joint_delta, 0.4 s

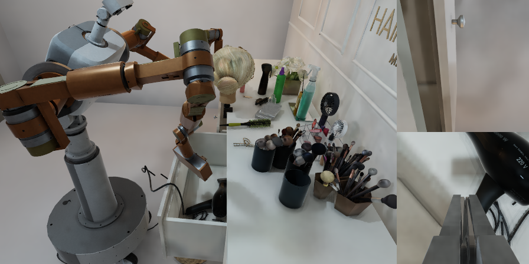R joints 44 80 -44 -103 57 34 85, 387 -116 -86, 21 31 -92, 75 -66 -5, 0. L joints 8 58 -77 -110 -60 140 35, 427 464 68, -1 1 -100, -100 1 1, 84. Camera 459 -862 643, -8 82 -56, 99 10 0

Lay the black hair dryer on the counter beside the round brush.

R460459514514480500554558
